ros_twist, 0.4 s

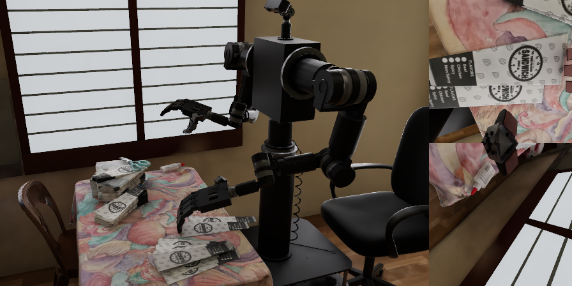R 353 -473 239, 93 1 -38, 1 -100 0, 117, tips -37 84 167, 68 210 227, 65 238 202, 65 257 170. L 418 164 53, 9 -95 -31, -69 -28 66, 117, tips -33 -92 163, 54 -217 211, 49 -244 186, 48 -261 153. Camera 947 1677 957, -32 -88 -34, -94 34 0

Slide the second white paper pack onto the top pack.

right_twist: {linear: {x: 0.000, y: 0.000, z: 0.000}, angular: {x: 0.00, y: 0.00, z: 0.00}}
right_gripper: {position: 0.117}
right_thumb: {thumb_x: 0.000, thumb_y: 0.000, thumb_z: 0.000}
right_index: {index_x: 0.000, index_y: 0.000, index_z: 0.000}
right_middle: {middle_x: 0.000, middle_y: 0.000, middle_z: 0.000}
right_ring: {ring_x: 0.000, ring_y: 0.000, ring_z: 0.000}
left_twist: {linear: {x: -0.061, y: -0.009, z: -0.002}, angular: {x: 0.00, y: 0.00, z: 0.00}}
left_gripper: {position: 0.117}
left_thumb: {thumb_x: 0.000, thumb_y: 0.000, thumb_z: 0.000}
left_index: {index_x: 0.000, index_y: 0.000, index_z: 0.000}
left_middle: {middle_x: 0.000, middle_y: 0.000, middle_z: 0.000}
left_ring: {ring_x: 0.000, ring_y: 0.000, ring_z: 0.000}
